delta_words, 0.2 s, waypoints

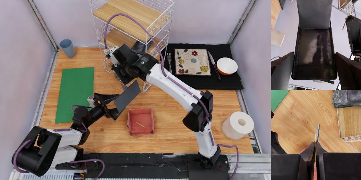R -77 735 491, -45 77 44, 70 0 71, 2. L -92 792 402, 74 4 67, -28 -89 37, 75. Camera 971, -2 86 51, 100 2 0

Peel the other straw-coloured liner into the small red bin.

R left 8 up 8 away 9 tipaway 2 tipleft 2 close 2 L right 1 up 6 near 3 tipaway 1 close 40
